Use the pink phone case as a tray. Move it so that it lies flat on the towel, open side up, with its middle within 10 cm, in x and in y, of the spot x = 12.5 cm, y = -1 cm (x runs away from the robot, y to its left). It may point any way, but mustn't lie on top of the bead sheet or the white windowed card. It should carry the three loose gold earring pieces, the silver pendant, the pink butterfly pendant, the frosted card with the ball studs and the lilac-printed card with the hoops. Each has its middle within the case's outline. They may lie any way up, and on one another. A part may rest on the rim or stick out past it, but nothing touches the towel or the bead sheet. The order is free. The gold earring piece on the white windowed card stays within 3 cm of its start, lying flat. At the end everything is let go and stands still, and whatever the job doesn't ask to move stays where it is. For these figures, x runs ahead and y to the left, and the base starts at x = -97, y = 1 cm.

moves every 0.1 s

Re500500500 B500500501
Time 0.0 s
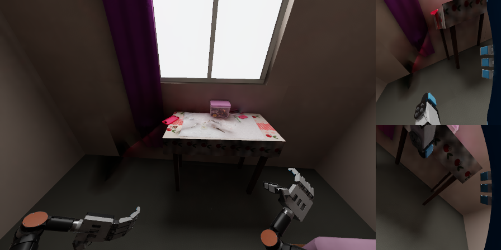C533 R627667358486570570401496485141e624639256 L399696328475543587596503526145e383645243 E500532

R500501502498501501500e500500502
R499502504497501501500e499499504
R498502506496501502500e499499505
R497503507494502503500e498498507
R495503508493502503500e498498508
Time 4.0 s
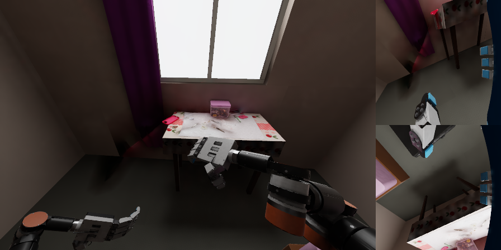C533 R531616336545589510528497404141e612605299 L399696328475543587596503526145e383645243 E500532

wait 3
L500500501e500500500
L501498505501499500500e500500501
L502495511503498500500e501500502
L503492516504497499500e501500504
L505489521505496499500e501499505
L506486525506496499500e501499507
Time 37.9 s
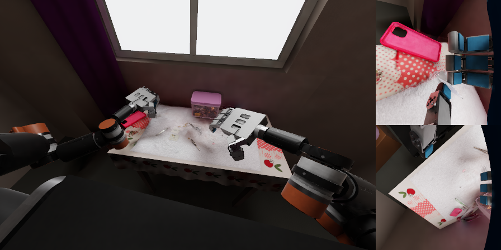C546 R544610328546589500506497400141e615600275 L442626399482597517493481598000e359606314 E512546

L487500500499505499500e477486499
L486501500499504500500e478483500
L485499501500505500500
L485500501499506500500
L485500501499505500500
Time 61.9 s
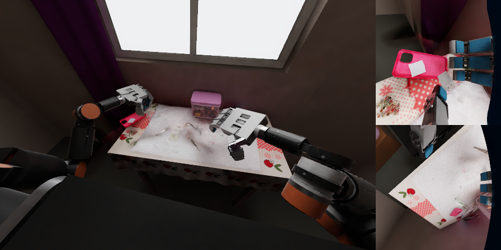C546 R544610328546589500506497400141e615600274 L427625401475596508506493600017e378624306 E512546

L486500499500505500500
L487499499500505500500
L487500499499505501500
L488499499500505500500
L489499499500505500500
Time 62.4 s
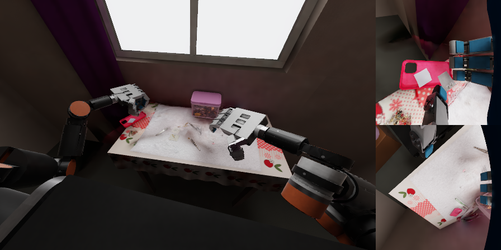C546 R544610328546589500506497400141e615600274 L420624400475596511517493598017e370621307 E512546

L490500499500504500500e485495501
L491499500500503500500
L494501500
L496502500500502500500
L496504499
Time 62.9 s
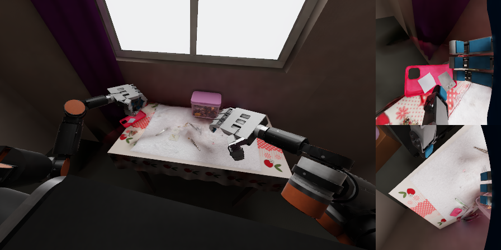C546 R544610328546589500506497400141e615600274 L417625400475596512522493597017e365620307 E512546

L496505499500501500500
L496505500500502500500
L496504500
L497503500
L497503499500501500500
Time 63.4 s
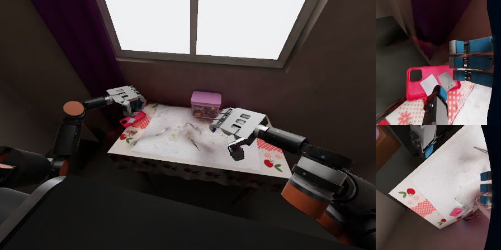C546 R544610328546589500506497400141e615600274 L415627400476596513524493597017e364620306 E512546

L498502499
L500502500
L500503500
L500503500
L500503500
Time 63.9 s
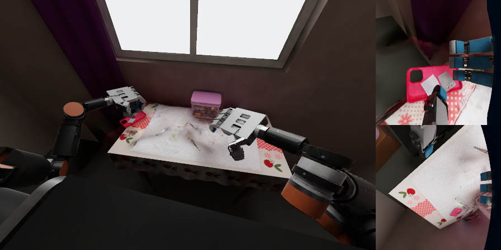C546 R544610328546589500506497400141e615600274 L414628400476596513525493597017e364620305 E512546

L500503500
L500503500
L500502500
L500502500
L500503500
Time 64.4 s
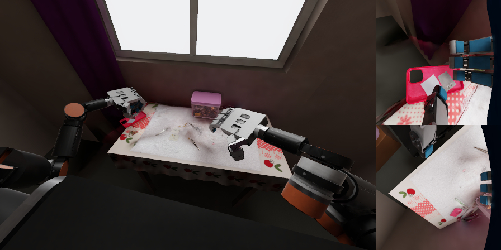C546 R544610328546589500506497400141e615600274 L414629400476596513525493597017e364621305 E512546

L501503500
L501502500
L500502500
L500503500
L500503499
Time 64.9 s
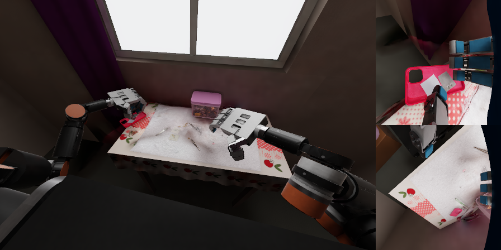C546 R544610328546589500506497400141e615600274 L414631400476596513525493597017e364621304 E512546

hold
hold
hold
hold
L500500500500500500530
L500500500500501500530
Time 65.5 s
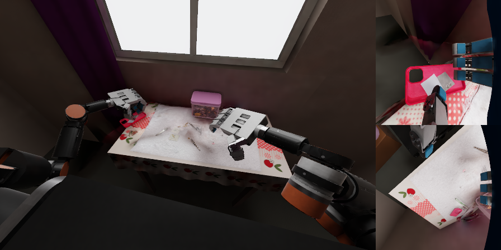C546 R544610328546589500506497400141e615600274 L414631399476596513525493597036e364622304 E512546

L500500500500500500510
hold
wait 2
L500500500
L500499500
L500492500
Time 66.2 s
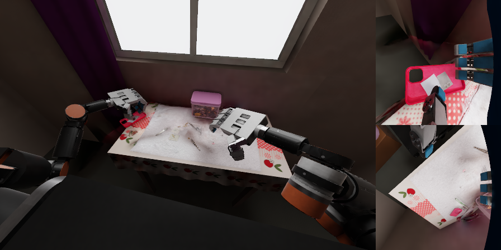C546 R544610328546589500506497400141e615600274 L415631399476596513525494597041e364621304 E512546

L500485501
L500470501500500500516
L500458500500500500516
L499475502501500500507
L499495502
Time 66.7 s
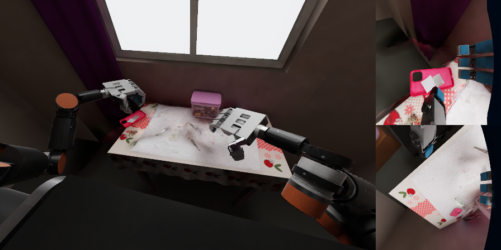C546 R544610328546589500506497400141e615599275 L415617400476596512525494597056e362615310 E512546

hold
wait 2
R509481487
R518462475
R519455475
R518455476
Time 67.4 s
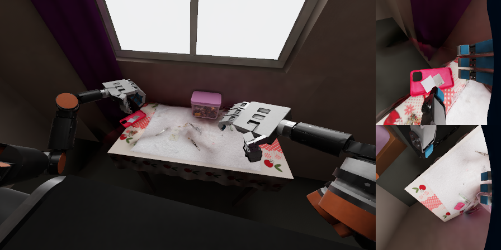C546 R552594319547588500505497400141e614593278 L415617400476596512525494597056e362615310 E512546

R509465483
R500476488
R503481495
R501487498
R501488498
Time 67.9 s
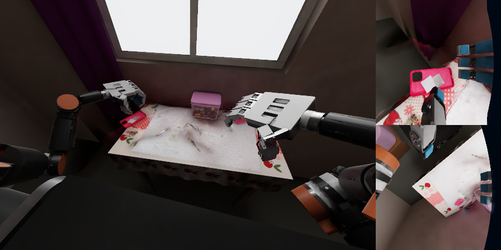C546 R558581317546589500507496400141e607587284 L417615400476596512523494597056e366612310 E512546

R501487498
R501487499
R501488499
R501488499 L500503499
R501487499 L500504499
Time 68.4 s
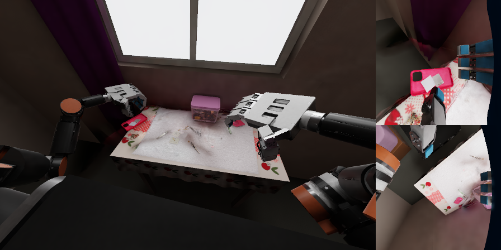C546 R558585314546589498505496400141e606591281 L419624401476596512525494597056e367619308 E512546

R501487499 L500504500
R501487499 L500504500
R501487499 L500505500
R501488499 L500505500
R500488499 L500505500
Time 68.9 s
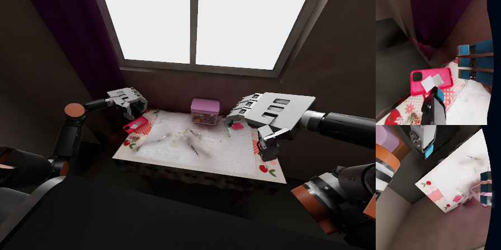C546 R560584311546589499507495400141e609590278 L420629395476596512524494597056e370620300 E512546

R500487499 L500505500
R501487499 L500505500
R501488499 L500505500
R501488499 L499505500
R501488499 L499505500
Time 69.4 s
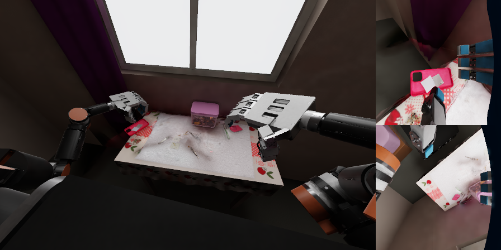C546 R557580315546589499506495400141e605585282 L417631401476596512525494597056e369618303 E512546

R501487499 L500505499
R500487499 L500505500
R500487499 L500505500
R501488499 L500505499
R501488499 L500505500
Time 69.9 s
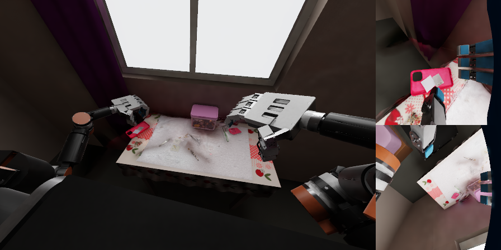C546 R555588314546589499506495400141e603593281 L415645400476596512525494597056e368628300 E512546

R501488499 L500505500
R501487499 L500505499
R501487499 L500505500
R500488499 L500505500
R500488499 L500505500
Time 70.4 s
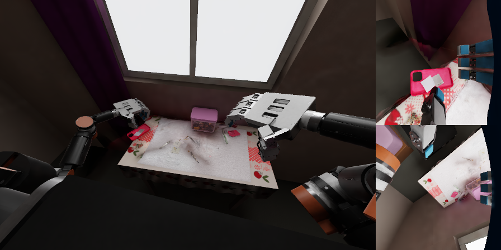C546 R559588313546589499506495400141e607594280 L419652399476596512525494597056e374630298 E512546

R501487499 L500505500
R501487499 L500505500
R501488499 L500505500
R501488499 L500505500
R500492499 L500505500
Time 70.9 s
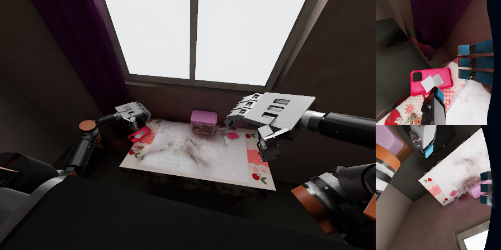C546 R559587316546589499506495400141e607593282 L419656401476596512525494597056e376630298 E512546

R500497499 L500505499
L500506500
L500505500
L500503500
L500502500
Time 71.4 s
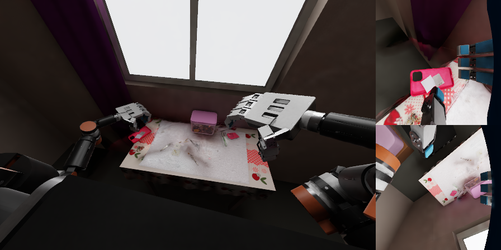C546 R559588316546589499506495400141e607593282 L419658401476596512525494597056e376631298 E512546

hold
hold
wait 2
R500500500500500500500 L500500501e500500500
L500500503501498500500e501500499
L502500505501496499500e503501498
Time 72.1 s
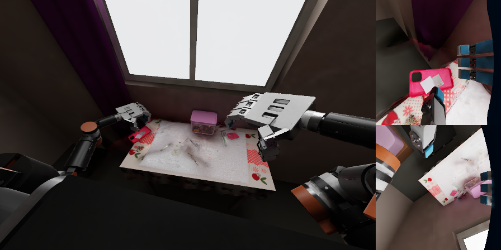C546 R559588316546589499506495400141e607593282 L419659402476596513522493597056e377631298 E512546

L503501507501495499500e505501498
L503501510501493499500e507502498
L503502511501491498500e508502497
L503501511502490498500e509503496
L503502511502489498500e511503495
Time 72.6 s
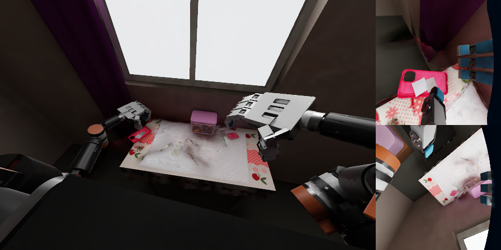C546 R559588316546589499506495400141e607593282 L420659408477597511505489599056e381633296 E512546

L503502511502488497500e512503495
L502502510502487497500e512503495
L500502509502485497500e513503494
L499502507502484497500e514503494
L499502504501485497500e514502494
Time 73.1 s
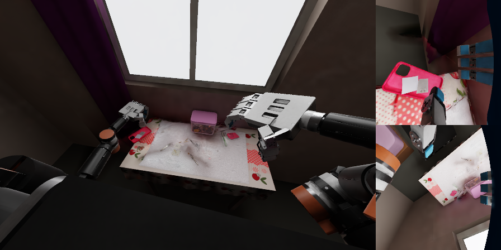C546 R559588316546589499506495400141e607593282 L419661413480598509475486596056e389635292 E512546

L498501502501484497500e515502494
L495501500501483498500e515502494
L494501497501484498500e516501493
L498502492501484495500e516502492
L493502490501483498500e515501492
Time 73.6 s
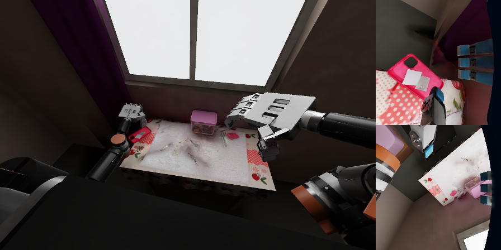C546 R559588316546589499506495400141e607593282 L416661412483598505444486582057e397636289 E512546

L495501487500484498500e515500494
L495501484499484497500e515500494
L495501483500484497500e514499494
L495500481500485498500e513499494
L495501480499486498500e512499494
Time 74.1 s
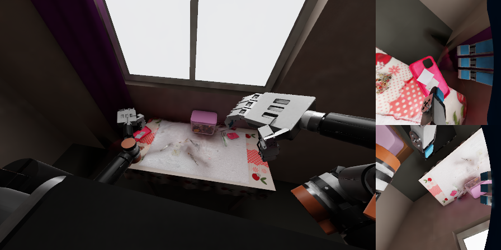C546 R559588316546589499506495400141e607593282 L412661402487599500421490560057e404636285 E512546

L497501480499487498500e511499495
L497500479499488499500e510499495
L497500480499490499500e509499495
L498500482499491498500e508499495
L499500485499492499500e507498497
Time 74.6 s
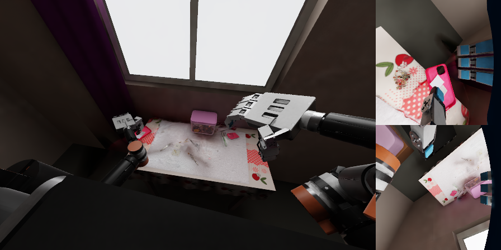C546 R559588316546589499506495400141e607593282 L409662391490599496409493542057e409635282 E512546

L500500488499494499500e505499498
L500499491500496499500e503499498
L500499495e502500498
Le501499500
hold
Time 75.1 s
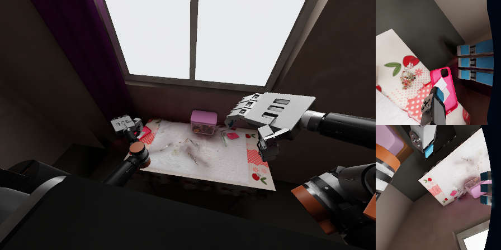C546 R559588316546589499506495400141e607593282 L409662388491599495407494537057e411635281 E512546

hold
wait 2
L500500500500499500519
L500500500500499500519
L500499500500500500507
hold
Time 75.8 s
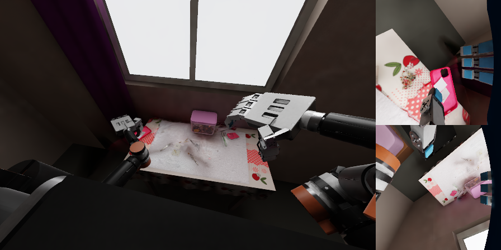C546 R559588316546589499506495400141e607593282 L409661388491599495407494537073e411635282 E512546

hold
hold
L500500500500500500520
L500500500500500500520
L500500500500500500508
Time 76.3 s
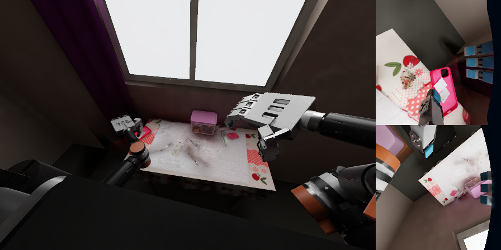C546 R559588316546589499506495400141e607593282 L409662388491599495407494537091e411635282 E512546

hold
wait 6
L500504500
L500509500
L499509500
L499508500
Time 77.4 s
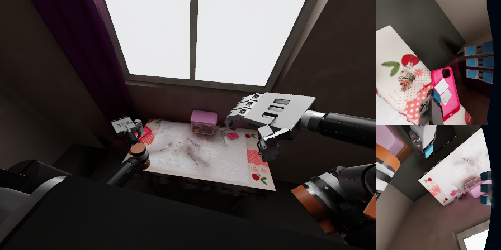C546 R559588316546589499506495400141e607593282 L409665388492600495407494536092e410635282 E512546

L500507501
L500507501
L500506500
L500505500e495499505
L500504500499499501500e495499506
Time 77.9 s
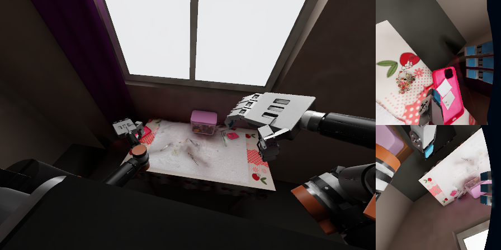C546 R559588316546589499506495400141e607593282 L409669388491599494407494536092e409635283 E512546

L500503500
hold
L500502500
L500503500
L500503500
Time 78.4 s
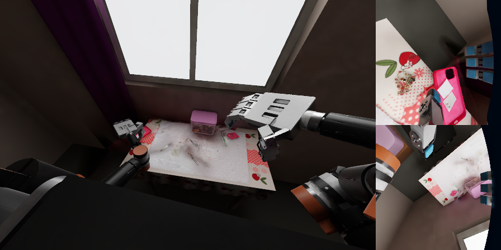C546 R559588316546589499506495400141e607593282 L409671388491599494407493536092e408635284 E512546

L500503500
L500502500
L500502500
L500502500
L500501500
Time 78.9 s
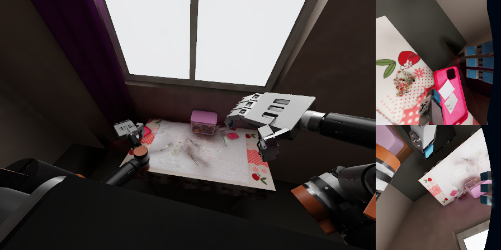C546 R559588316546589499506495400141e607593282 L409672388491599494407493536092e408635284 E512546

L500501500
L500502500
L500502500
L500502500
L500502500e495500503
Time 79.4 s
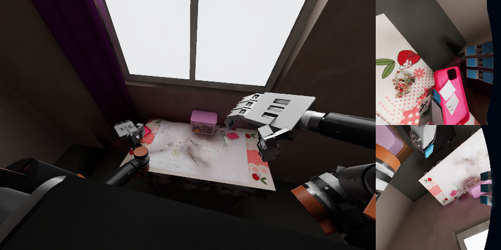C546 R559588316546589499506495400141e607593282 L409673388491599494407493536092e408635284 E512546

L500502500e495500503
L501501501
hold
hold
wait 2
L500501500
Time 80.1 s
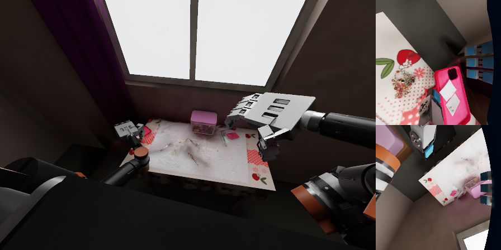C546 R559588316546589499506495400141e607593282 L409674388491599494407493536092e407635285 E512546

hold
L500502500
L500502500
L500502500
L500502500
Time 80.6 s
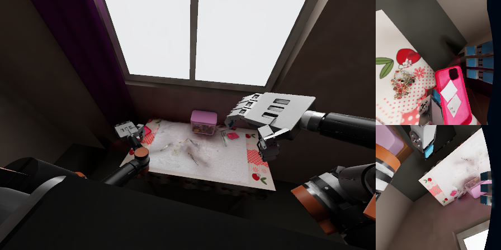C546 R559588316546589499506495400141e607593282 L409675388491599494407493536092e407635285 E512546

L499502500
L499502500
L500500500
hold
hold
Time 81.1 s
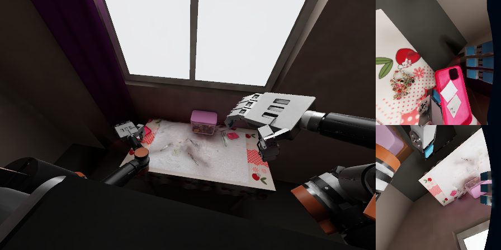C546 R559588316546589499506495400141e607593282 L409675388491599494407493536092e407635285 E512546

hold
L500500500500500500490
L500501500500500500490
L500502500500500500495
hold
